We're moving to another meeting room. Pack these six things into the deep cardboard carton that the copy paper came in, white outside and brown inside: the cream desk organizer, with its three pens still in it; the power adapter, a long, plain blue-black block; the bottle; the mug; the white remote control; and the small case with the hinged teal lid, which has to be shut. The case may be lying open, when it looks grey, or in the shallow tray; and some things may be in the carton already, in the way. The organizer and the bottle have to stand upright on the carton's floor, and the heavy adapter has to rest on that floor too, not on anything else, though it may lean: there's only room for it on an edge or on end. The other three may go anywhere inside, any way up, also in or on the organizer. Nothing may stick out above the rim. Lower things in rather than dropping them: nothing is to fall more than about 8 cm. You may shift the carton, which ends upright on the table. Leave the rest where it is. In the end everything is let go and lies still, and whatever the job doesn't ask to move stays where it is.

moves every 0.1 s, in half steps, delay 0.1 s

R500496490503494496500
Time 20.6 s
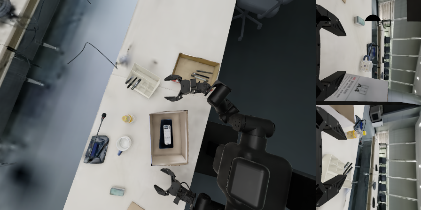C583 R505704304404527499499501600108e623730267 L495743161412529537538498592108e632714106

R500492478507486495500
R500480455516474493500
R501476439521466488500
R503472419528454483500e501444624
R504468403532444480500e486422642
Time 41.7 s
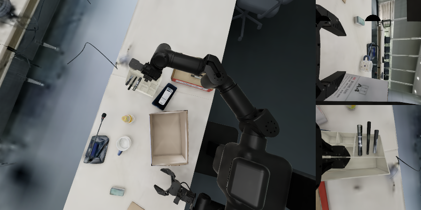C583 R483721326480598509536499593003e565647303 L495743161412529537538498592108e632714106

R507378438499450506498
R511384429497446504498
R512386425499446504498e537410497
R519392420501442504498
R525400421501440504498
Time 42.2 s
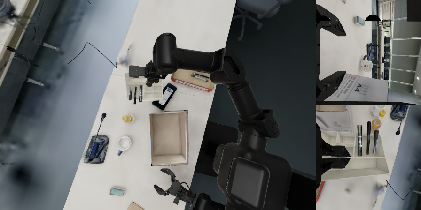C583 R487695308478597497488500599003e572630303 L495743161412529537538498592108e632714106

R527416407499438504498
R529428400502436502498e552434495
R532444394502434502498e550438491
R535452399504434503498
R537466391502432500498
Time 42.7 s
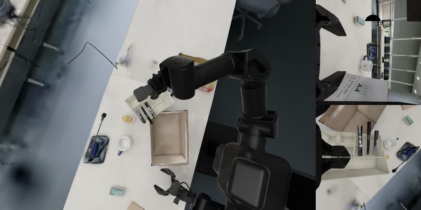C583 R495681283483597484436501577003e582617303 L495743161412529537538498592108e632714106

R537474389500432500498
R539484387500432502498
R541490388500432502498
R540498394500436500498
R535504401500440500498
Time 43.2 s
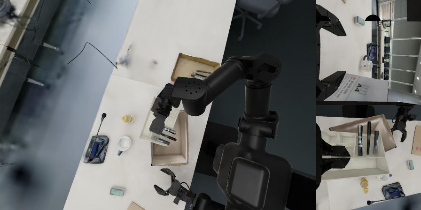C583 R504679255494597477404500527003e585614302 L495743161412529537538498592108e632714106

R530516418500452500498
R526524436498462500498
R515524464498478500498
R507522485500492500498
R501508496
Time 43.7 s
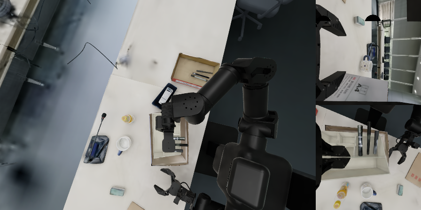C583 R509685242501597476400500499003e583615301 L495743161412529537538498592108e632714106

hold
R500494500
R500494500
R500494500
R500494500
R500496500
hold
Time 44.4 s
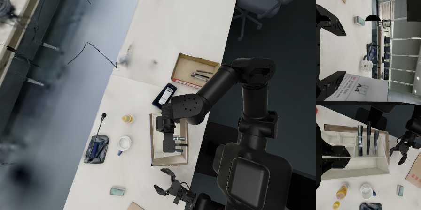C583 R509685242501597476400501499003e582616302 L495743161412529537538498592108e632714106

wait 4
R500514500498500500498
R502528502
R501556504496498499498
R504578503
R506596503
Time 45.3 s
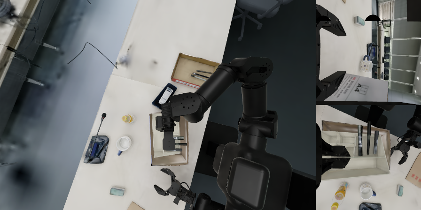C583 R509694242500597475400499498003e581620304 L495743161412529537538498592108e632714106

R506602499
R506604499
R508602500
R508602500
R506602499
